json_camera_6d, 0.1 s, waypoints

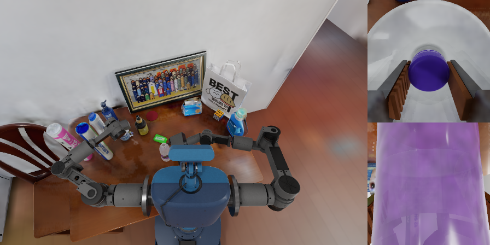R -118 178 1171, -85 39 36, 18 85 -49, 60. L -407 52 1259, -12 19 97, 92 -34 18, 29. Camera 1219, 0 -50 -87
{"right": {"position": [-0.118, 0.178, 1.171], "rotation": [0.493, 0.353, 0.795, 0.182, 0.852, -0.492], "gripper": 0.060}, "left": {"position": [-0.407, 0.052, 1.259], "rotation": [-0.370, -0.920, 0.131, 0.921, -0.345, 0.182], "gripper": 0.029}}

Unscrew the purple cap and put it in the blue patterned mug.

{"right": {"position": [-0.118, 0.178, 1.171], "rotation": [0.496, 0.355, 0.793, 0.174, 0.854, -0.491], "gripper": 0.019}, "left": {"position": [-0.410, 0.061, 1.285], "rotation": [-0.364, -0.922, 0.135, 0.924, -0.338, 0.180], "gripper": 0.000}}
